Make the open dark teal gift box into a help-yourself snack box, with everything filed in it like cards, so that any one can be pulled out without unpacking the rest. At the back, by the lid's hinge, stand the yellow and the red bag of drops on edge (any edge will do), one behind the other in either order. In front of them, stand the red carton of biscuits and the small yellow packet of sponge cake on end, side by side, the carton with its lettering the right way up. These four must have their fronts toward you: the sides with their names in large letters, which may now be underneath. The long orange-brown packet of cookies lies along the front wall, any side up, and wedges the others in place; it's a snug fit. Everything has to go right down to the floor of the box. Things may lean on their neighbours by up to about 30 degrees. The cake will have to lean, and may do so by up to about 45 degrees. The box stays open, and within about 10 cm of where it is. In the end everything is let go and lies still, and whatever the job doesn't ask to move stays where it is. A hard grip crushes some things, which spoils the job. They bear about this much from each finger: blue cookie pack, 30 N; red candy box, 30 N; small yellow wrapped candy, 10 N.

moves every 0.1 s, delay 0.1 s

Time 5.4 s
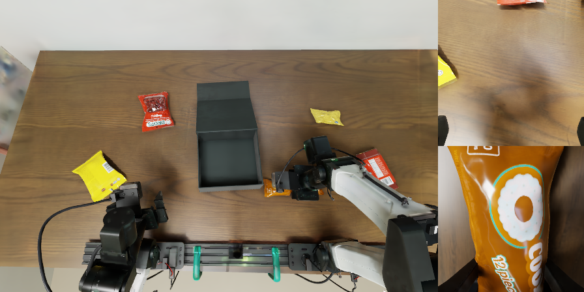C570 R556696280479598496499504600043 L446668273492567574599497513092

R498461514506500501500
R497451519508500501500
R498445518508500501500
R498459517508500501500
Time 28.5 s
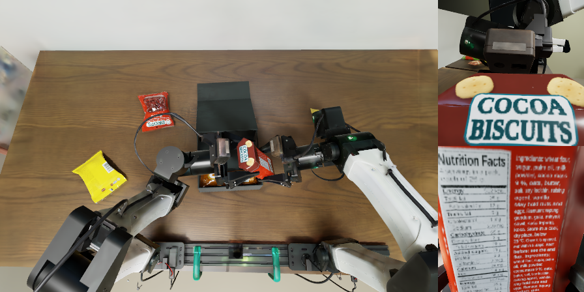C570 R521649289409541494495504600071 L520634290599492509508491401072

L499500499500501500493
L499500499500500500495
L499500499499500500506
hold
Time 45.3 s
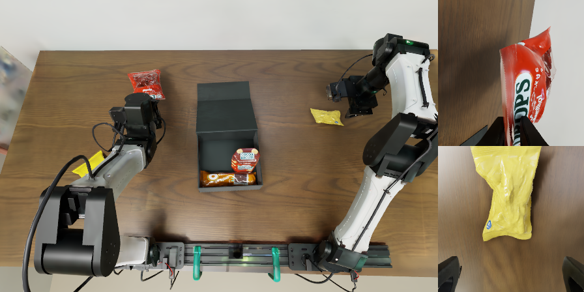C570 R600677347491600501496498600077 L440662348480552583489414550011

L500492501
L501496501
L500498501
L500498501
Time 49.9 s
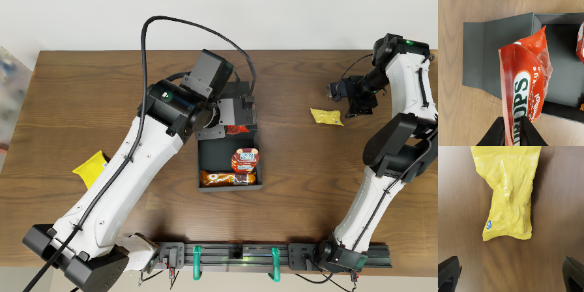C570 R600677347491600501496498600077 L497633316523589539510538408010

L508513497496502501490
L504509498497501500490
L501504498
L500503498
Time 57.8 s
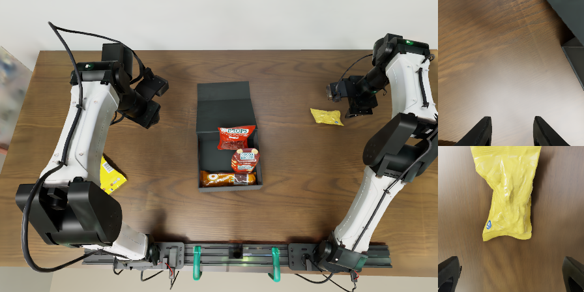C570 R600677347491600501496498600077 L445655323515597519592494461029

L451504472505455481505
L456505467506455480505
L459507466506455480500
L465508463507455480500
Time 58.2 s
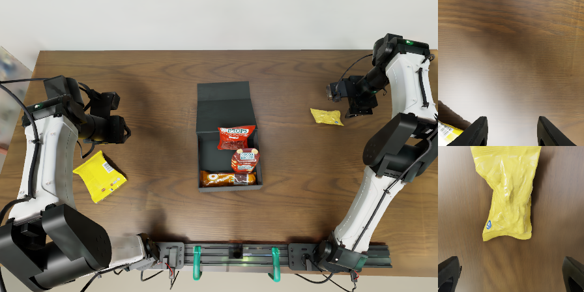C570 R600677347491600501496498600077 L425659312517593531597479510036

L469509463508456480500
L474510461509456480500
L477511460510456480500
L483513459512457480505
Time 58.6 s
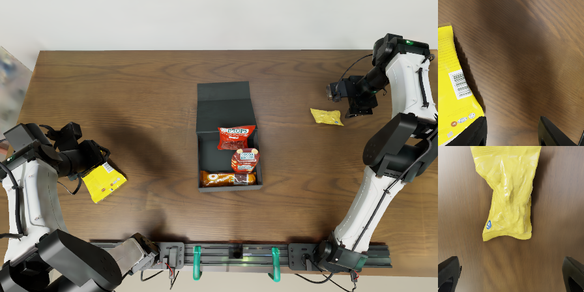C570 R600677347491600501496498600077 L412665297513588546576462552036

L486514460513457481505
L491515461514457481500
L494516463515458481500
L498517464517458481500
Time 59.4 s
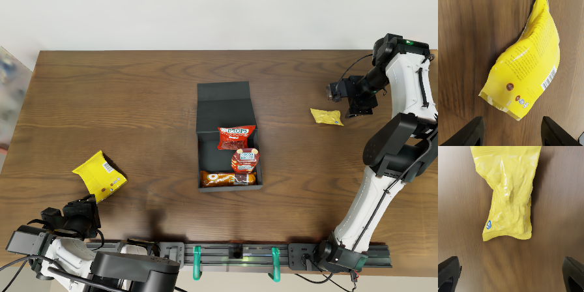C570 R600677347491600501496498600077 L405679270483573566495432573041

L505504495511486493500
L502499501508493496500
L502497503506497498500
L501497504504499499500
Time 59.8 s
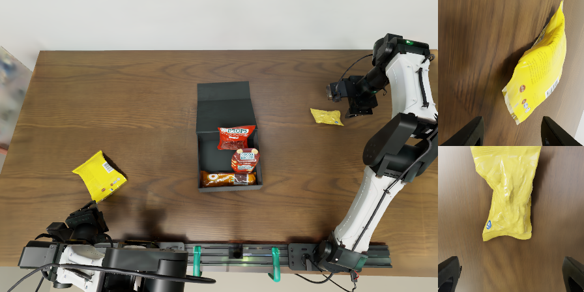C570 R600677347491600501496498600077 L406681268479570569482428567041

L501497503504499500500
L501498503503499500500
L501498503503500500500
L501498503
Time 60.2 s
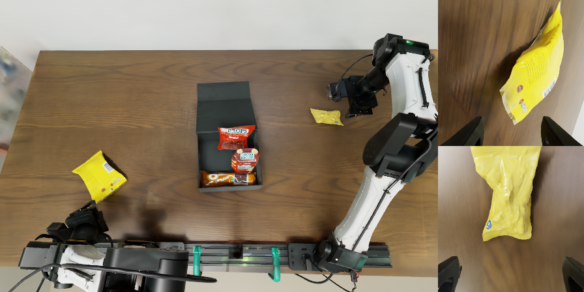C570 R600677347491600501496498600077 L406680268479569570482427566041

L501499502
hold
hold
hold
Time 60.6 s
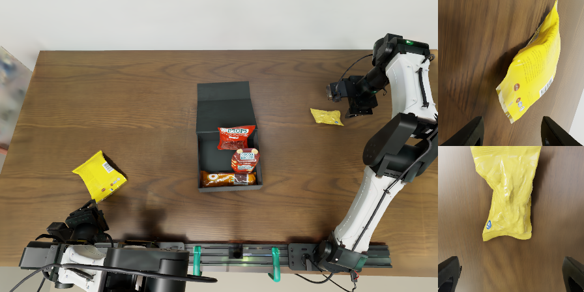C570 R600677347491600501496498600077 L406680268479568571482426565041

hold
L499510508500499500500
L498521517500498500500
L502525520500497496500
L504527517498494491500
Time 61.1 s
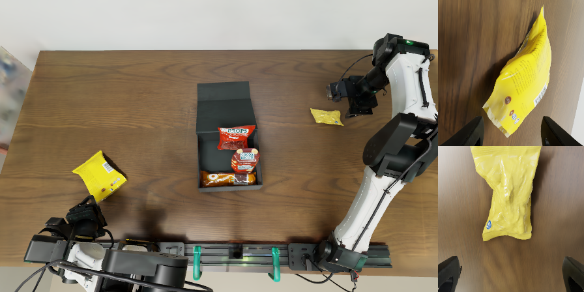C570 R600677347491600501496498600077 L404683274476563573489423563041

L500521514497494492500
L496516513496494493500
L495514513496495494500
L494512513496495496500
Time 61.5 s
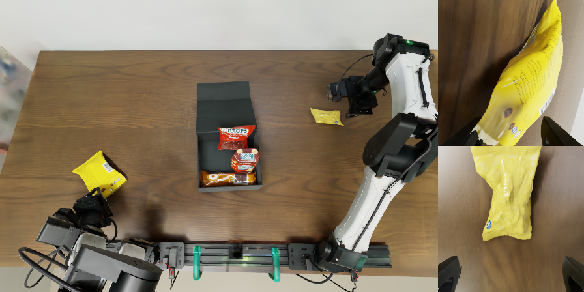C570 R600677347491600501496498600077 L404688280478565573484424562041

L495509508497495497500
L495506502497496498500
L496504499497497499500
L497503499497498500500
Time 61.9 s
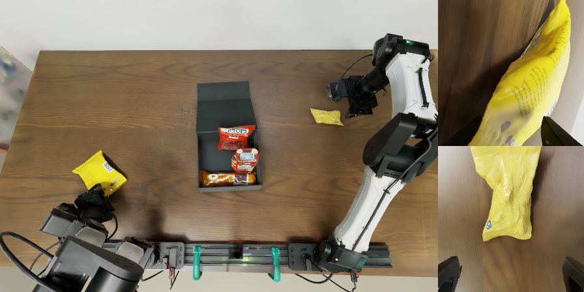C570 R600677347491600501496498600077 L403689282478566572480424562041

L496502499497498501494
L497502499497499501494
L497501500498499501489
L497500501499500501492
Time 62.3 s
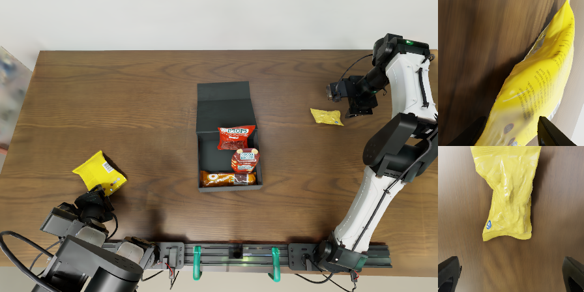C570 R600677347491600501496498600077 L403690282477567571479426564031

L497499501499500501489
L497497502500500501492
L497494503500500501489
L496492504500500501492
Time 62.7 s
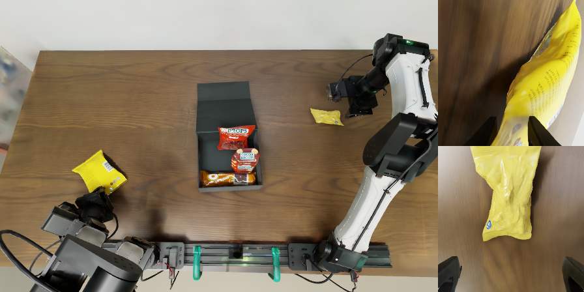C570 R600677347491600501496498600077 L403690282477567570479426564020

L495488505500500501489
L496487504500500501491
L496486504500499501484
L497487503499499500486
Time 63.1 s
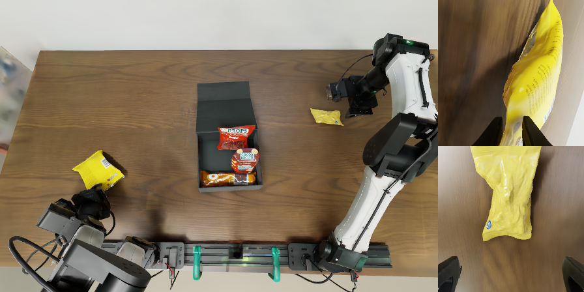C570 R600677347491600501496498600077 L402685284477565572481424563012

L497484504498499499489
L496481505498499500490
L494469508500499501491
L493458509501499502491
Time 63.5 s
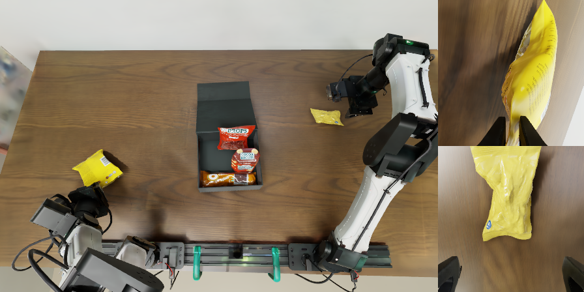C570 R600677347491600501496498600077 L403681285479569570478427565009

L490441511502499504492
L489428514503499505492
L487441513504499506492
L489462510505500506492
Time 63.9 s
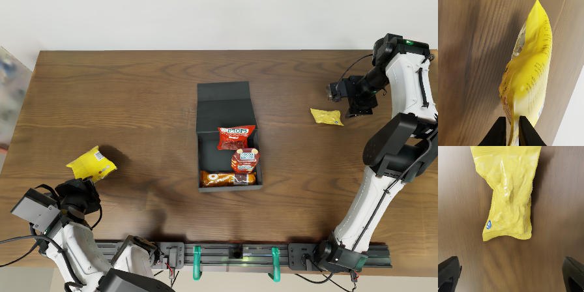C570 R600677347491600501496498600077 L401664288478569569478428566009

L496485504503500503492
L499491502
L499491502
L499491502
L499491502
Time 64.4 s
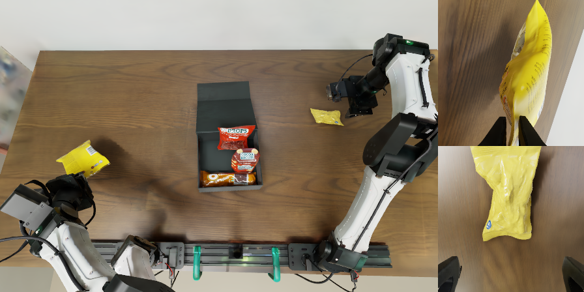C570 R600677347491600501496498600077 L400663288477568569478427565009

L499492502
L498493502
L499495502
L500497501
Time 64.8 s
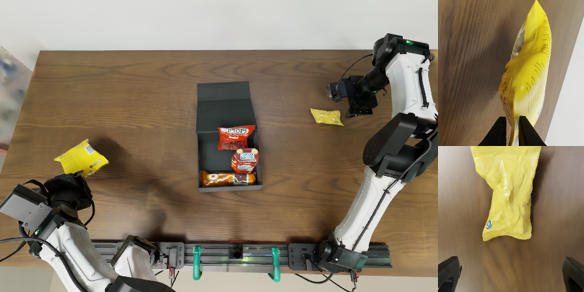C570 R600677347491600501496498600077 L400661288476567570480426564009

hold
hold
hold
hold
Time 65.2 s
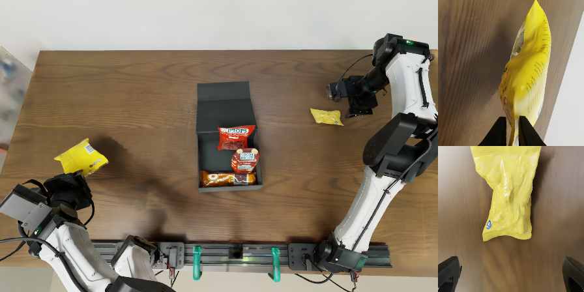C570 R600677347491600501496498600077 L400661289477567571480426564009

hold
hold
L515492503496503496492
L529483506492507492492
L546471512488511488492
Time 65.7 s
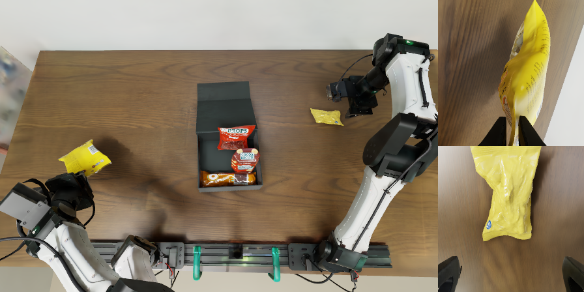C570 R600677347491600501496498600077 L406659289485572568478431568009

L555465514485513486492
L563468515482513483492
L564474515480512482492
L566480515478512480492
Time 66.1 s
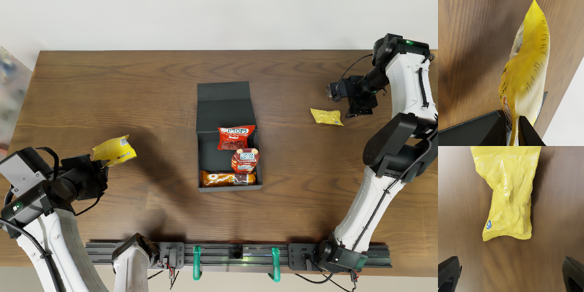C570 R600677347491600501496498600077 L430646294515583553483449584008

L568483515477512480492
L571486516476512479492
L575488516476512477493
L578492515476513475493
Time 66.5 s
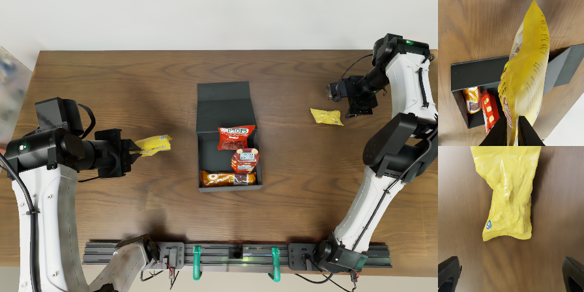C570 R600677347491600501496498600077 L454639299542587525495475597008

L581494515475514474493
L573499512477512476493
L564501510480510479493
L545502504484506484493
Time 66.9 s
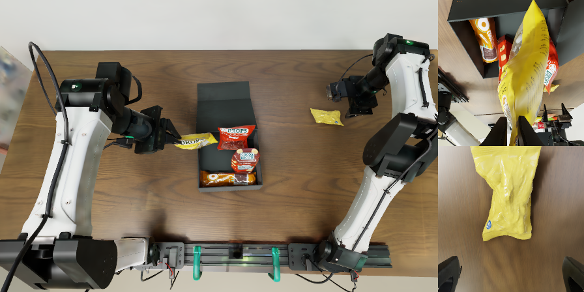C570 R600677347491600501496498600077 L478638305563577497509496600007

L531501502488503488493
L517501500491501493493
L510502499493500496493
L506504498494499498493
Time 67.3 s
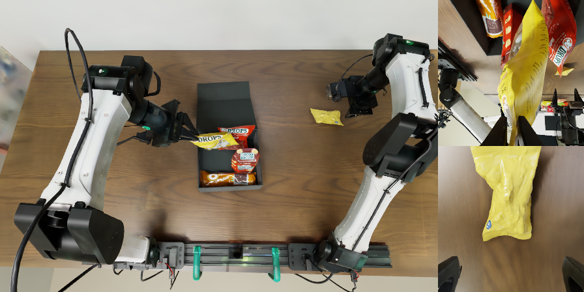C570 R600677347491600501496498600077 L485636306569571490513501599007

L504506498494499498493
L504506498494499498493
L504506498495499499493
L503506498495499499493
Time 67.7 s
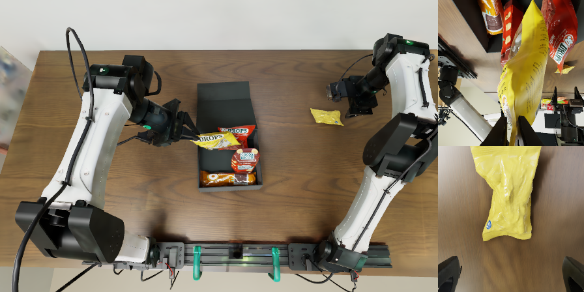C570 R600677347491600501496498600077 L485637306570570490512502599007

L502505497496500500493
L501504498497500500493
L500504498
L500502498
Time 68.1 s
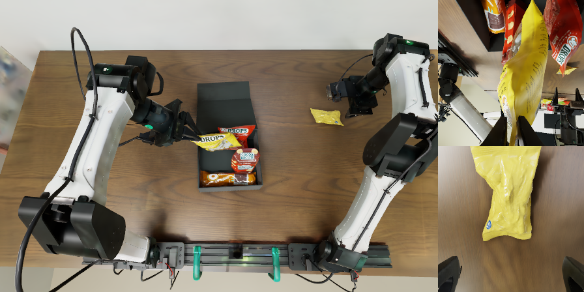C570 R600677347491600501496498600077 L486637306570570488512505599007

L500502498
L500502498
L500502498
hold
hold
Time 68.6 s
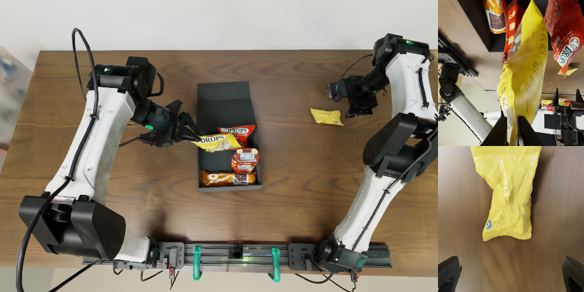C570 R600677347491600501496498600077 L486638306570570487512506599007

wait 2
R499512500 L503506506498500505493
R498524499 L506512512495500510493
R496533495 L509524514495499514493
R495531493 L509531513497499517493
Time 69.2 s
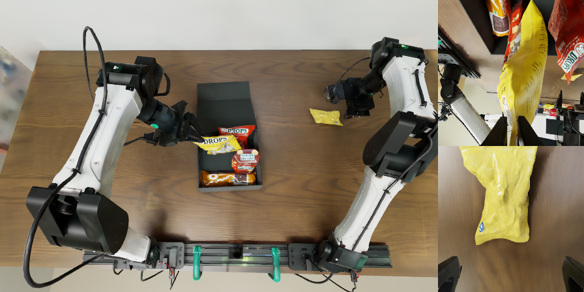C570 R601684348491600502496498600077 L489642306566572481513514598007

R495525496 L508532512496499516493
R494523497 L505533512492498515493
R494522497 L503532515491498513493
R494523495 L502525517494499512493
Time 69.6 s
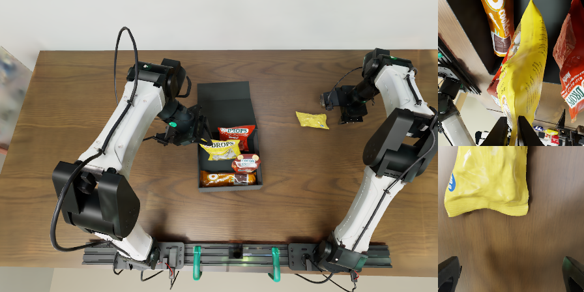C570 R601691348491600503496496600077 L493653308557578473511525596007

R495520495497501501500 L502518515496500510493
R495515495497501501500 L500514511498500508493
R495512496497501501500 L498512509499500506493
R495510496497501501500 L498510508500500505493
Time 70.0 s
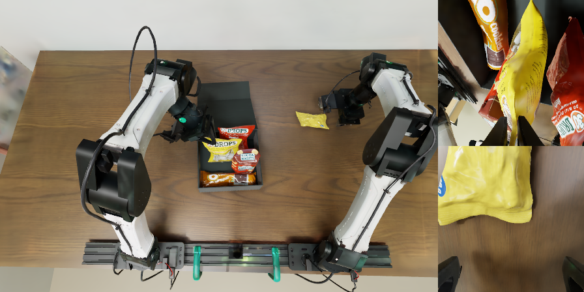C570 R601694347491600503496496600077 L494659311552579468509532594007

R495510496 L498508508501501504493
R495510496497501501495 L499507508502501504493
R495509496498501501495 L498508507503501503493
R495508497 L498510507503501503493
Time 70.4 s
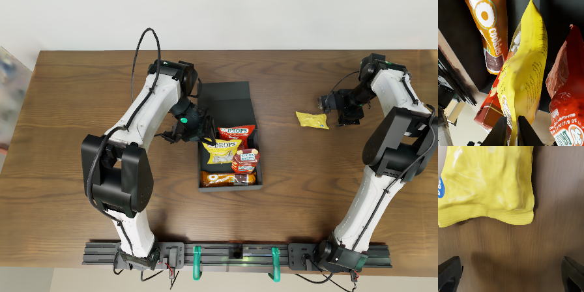C570 R601695347491600502497497600073 L494661311551579467509533594007

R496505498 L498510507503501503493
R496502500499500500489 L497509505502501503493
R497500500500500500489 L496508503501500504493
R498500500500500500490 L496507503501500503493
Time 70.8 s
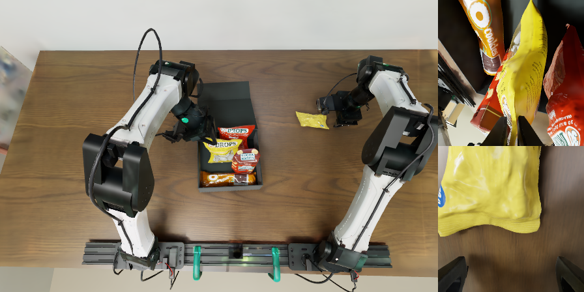C570 R599697346491600501497499600062 L495662311551579467509533594007

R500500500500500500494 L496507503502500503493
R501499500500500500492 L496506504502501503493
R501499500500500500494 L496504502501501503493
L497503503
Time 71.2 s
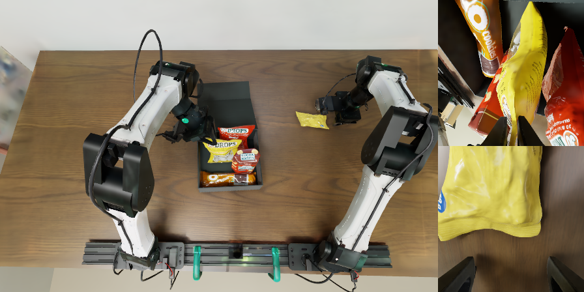C570 R599697346490600501497499600052 L494663312550580468509532594007

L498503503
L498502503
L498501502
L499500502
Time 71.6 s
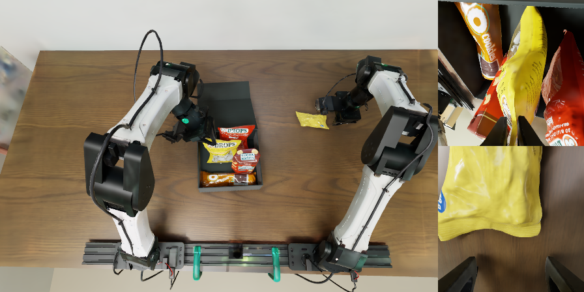C570 R599697346490600501497499600052 L494663312550581468509532594007

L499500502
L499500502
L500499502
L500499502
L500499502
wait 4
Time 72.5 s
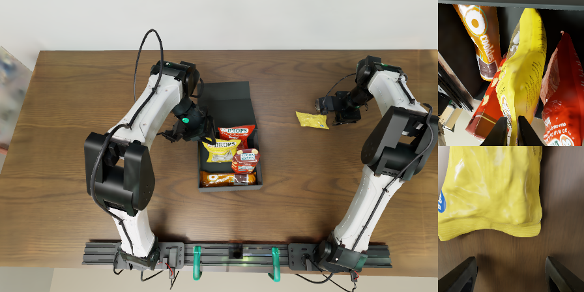C570 R599697346490600501497499600052 L494663312549581468509532594007

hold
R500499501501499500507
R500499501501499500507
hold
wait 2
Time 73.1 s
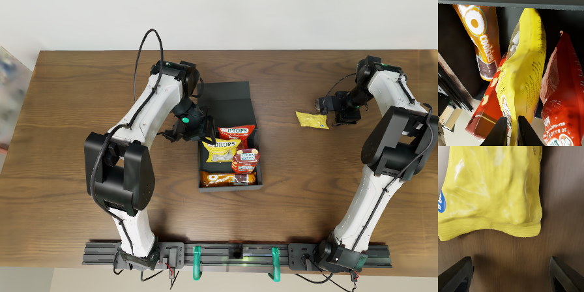C570 R599697346491600501497499600058 L494663312549581468509532594007

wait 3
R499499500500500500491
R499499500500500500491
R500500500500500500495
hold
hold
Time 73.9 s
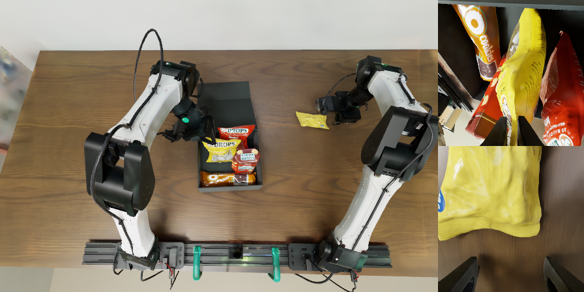C570 R599697346491600501497499600050 L494663312549581468509532594007

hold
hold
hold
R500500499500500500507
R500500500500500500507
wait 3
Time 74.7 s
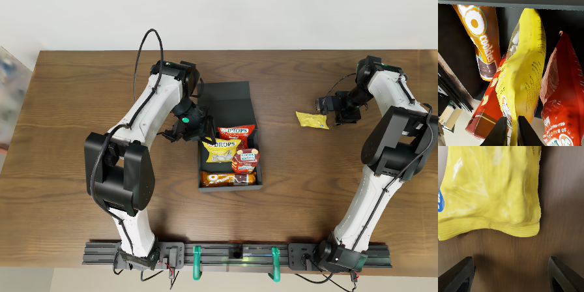C570 R599697346491600501497499600056 L494663312549581468509532594007

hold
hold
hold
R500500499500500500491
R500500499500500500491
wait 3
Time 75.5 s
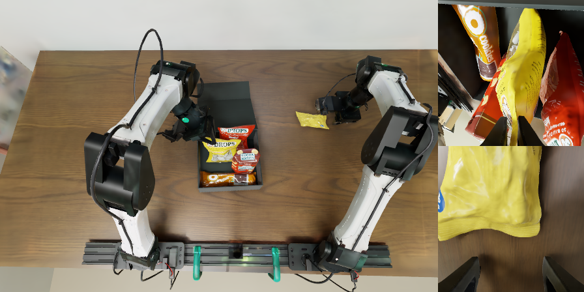C570 R599697346490600501497499600048 L494663312549581468509532594007

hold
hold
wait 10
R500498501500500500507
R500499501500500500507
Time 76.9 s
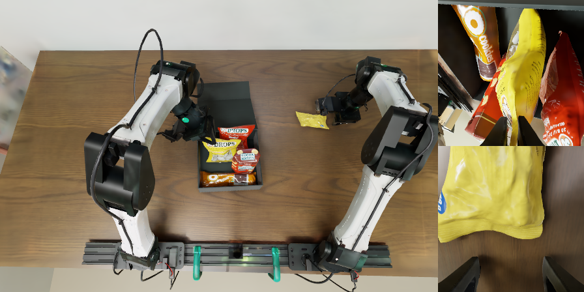C570 R599697346490600501496499600050 L494663312549581468509531595007

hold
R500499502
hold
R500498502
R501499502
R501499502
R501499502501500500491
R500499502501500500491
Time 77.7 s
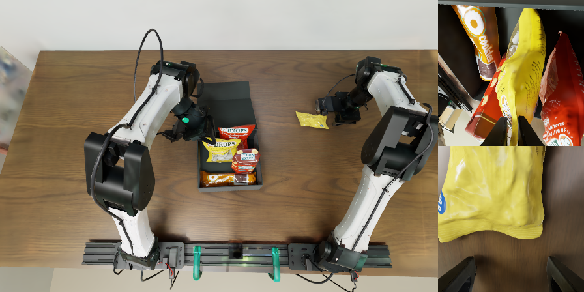C570 R599697346490600501496499600050 L494663313549581468509531595007

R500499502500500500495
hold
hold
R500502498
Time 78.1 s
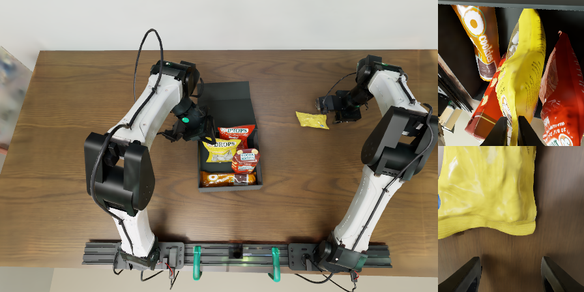C570 R599696347491600502496497600046 L494663313549581469509531595007

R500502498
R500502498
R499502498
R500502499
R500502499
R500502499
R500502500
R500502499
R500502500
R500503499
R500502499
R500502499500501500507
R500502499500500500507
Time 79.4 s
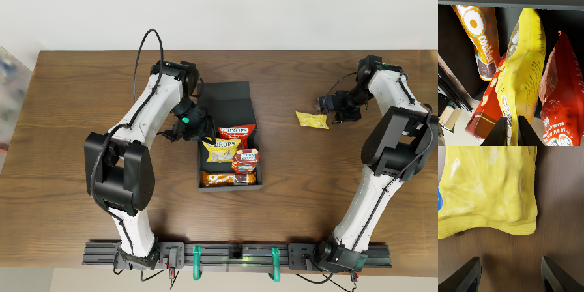C570 R599696347491600502496498600048 L494663313549581469509531595007

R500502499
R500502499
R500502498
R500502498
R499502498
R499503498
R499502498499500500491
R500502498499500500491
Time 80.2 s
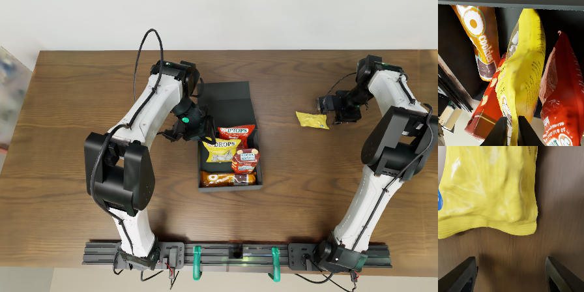C570 R599696347490600501496498600048 L494663313549581469509531595007

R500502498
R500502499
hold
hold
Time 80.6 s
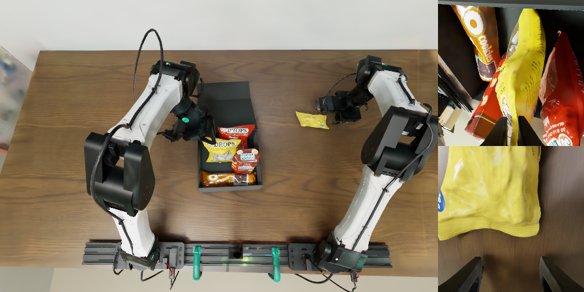C570 R599697346490600501496499600044 L494663313549581469509531595007

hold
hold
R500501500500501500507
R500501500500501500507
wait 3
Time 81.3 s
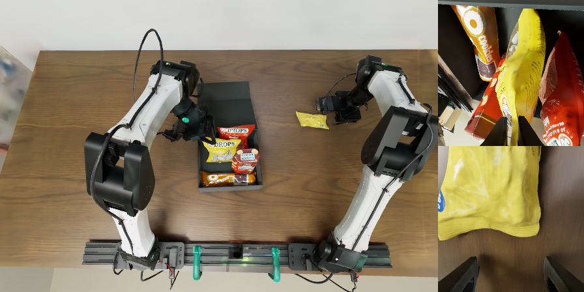C570 R599697346490600501497499600050 L494663313549581469509531595007

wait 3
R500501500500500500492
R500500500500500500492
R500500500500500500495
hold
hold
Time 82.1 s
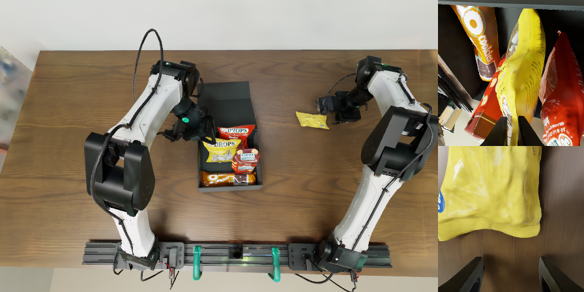C570 R599697346490600501497499600042 L494663313549581469509531595007

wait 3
R499486500500500500517 L500500500500500500524
R498472499500500500517 L500500500500500500524
R489468500501500499517 L500500500500500500516
R481464506506500498510
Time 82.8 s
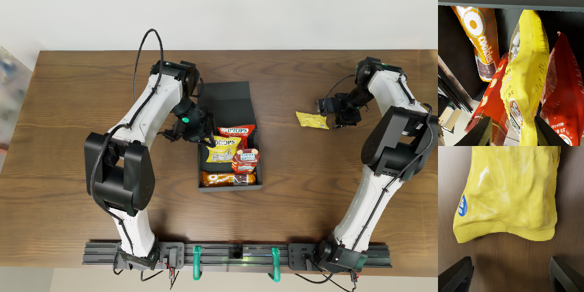C570 R598696343489599496497504600063 L494663313549582469509531595029

R470466505507500498511 L495500500
R463467502507500498507 L489500501
R472481503506500499500 L480501501
R484495503505501499500 L471501501
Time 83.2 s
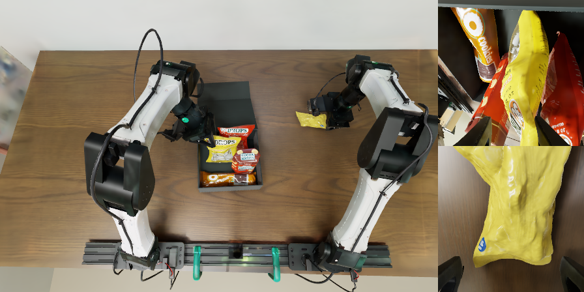C570 R588693343490599497496502600074 L493663313549582469510531595030

R493506503504502499500 L464502501
R496509503504501499500 L464502501
R497502503503500499500 L465501500
R497496502 L466501500
